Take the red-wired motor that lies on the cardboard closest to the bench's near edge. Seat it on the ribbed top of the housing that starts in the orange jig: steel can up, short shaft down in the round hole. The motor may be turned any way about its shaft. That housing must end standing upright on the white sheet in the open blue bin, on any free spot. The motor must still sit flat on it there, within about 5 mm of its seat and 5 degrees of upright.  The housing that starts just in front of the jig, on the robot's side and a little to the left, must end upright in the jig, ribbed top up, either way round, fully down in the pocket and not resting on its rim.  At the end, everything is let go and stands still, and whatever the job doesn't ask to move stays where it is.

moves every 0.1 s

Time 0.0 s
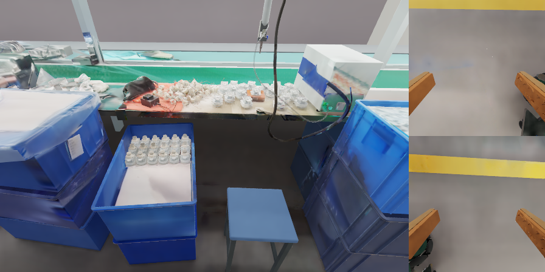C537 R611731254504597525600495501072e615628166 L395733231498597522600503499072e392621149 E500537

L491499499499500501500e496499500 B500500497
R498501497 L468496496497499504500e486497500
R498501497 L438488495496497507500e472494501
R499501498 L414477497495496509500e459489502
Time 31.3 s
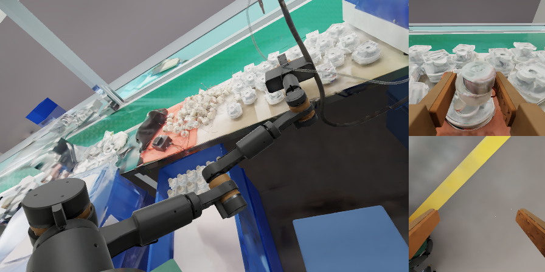C538 R587730171521597514571495429072e526628107 L522612430512521597599500488031e445611327 E553559

L499501500e500501498
Le500500499
hold
hold
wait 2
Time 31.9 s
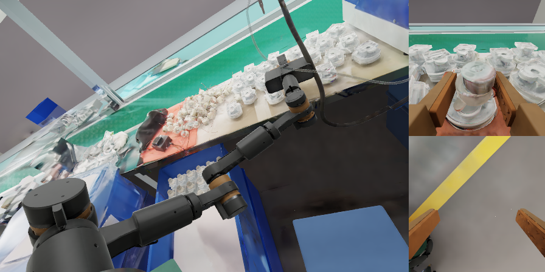C538 R587730171521597514571495429072e526628107 L522612430512521597599499488031e445611326 E553559

L500500500501499500532
L500499500501499500532
L500499500500500500524
L500499500500500500512
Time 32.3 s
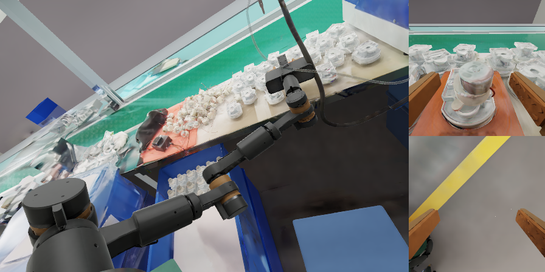C538 R587730171521597514571495429072e526628107 L522613430511520597599499488062e445611326 E553559

L500498500
L500497500
L499496502494499500500
L499496504487499501500
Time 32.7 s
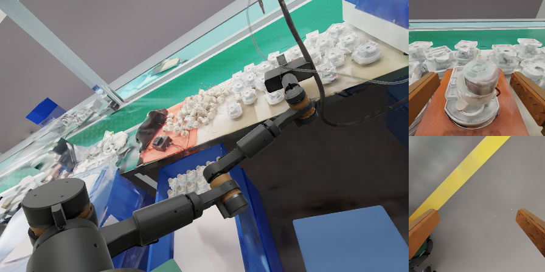C538 R587730171521597514571495429072e526628107 L521613431510528596599500489063e447610327 E553559

L501493504485499501500
L500492504485499500500
L500492504486499500500
L500493504486499501500
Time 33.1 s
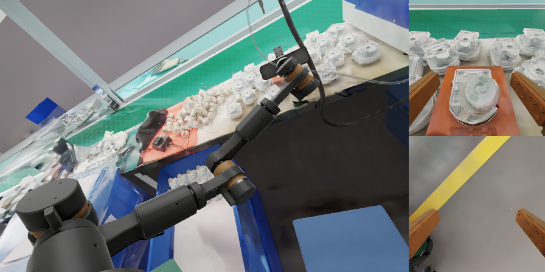C538 R587730171521597514571495429072e526628107 L521611432508549587600499491063e454602330 E553559

L501491504486499501500
L500492504486498501500
L501491504486498500500
L501491505486499500500
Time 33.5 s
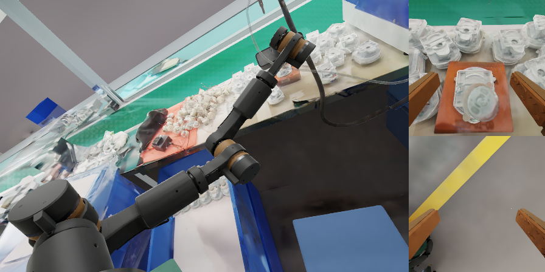C538 R587730171521597514571495429072e526628107 L521609434505567574600500493063e461591335 E553559

L501492504492500500500
L500495502
L500499500
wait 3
L499505500
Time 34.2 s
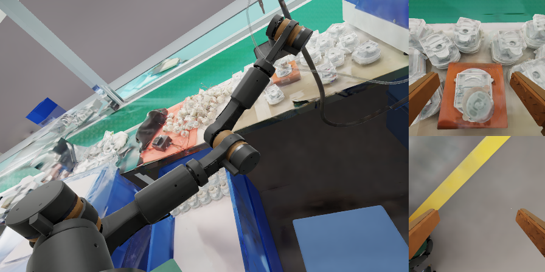C538 R587730171521597514571495429072e526628107 L521608434505570571600499493063e462586337 E553559

L499510501
L498512502
L498512502
L498512502
